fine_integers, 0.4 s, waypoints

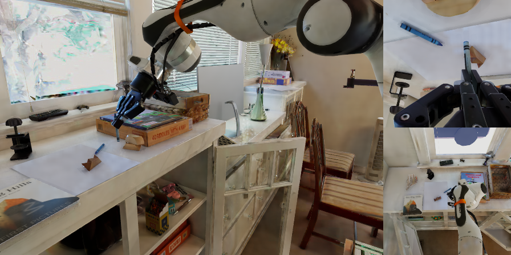R 733 96 102, 23 62 -75, -95 29 -5, 8. Camera 146 558 303, 54 -79 -29, -82 -57 0
73257,9562,10165,-14926,19844,5148,756

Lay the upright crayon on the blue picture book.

75602,4529,13493,-19550,21176,974,0
